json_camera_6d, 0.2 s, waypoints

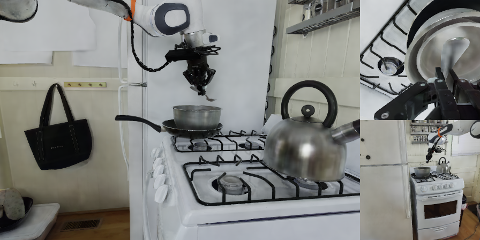R 83 -109 794, 19 88 44, -80 -13 59, 11. Camera 244, 3 -98 -17
{"arm": {"position": [0.083, -0.109, 0.794], "rotation": [-0.574, 0.464, -0.675, -0.798, -0.128, 0.589], "gripper": 0.011}}

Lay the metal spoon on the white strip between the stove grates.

{"arm": {"position": [0.110, -0.099, 0.777], "rotation": [-0.644, 0.467, -0.606, -0.732, -0.146, 0.665], "gripper": 0.000}}
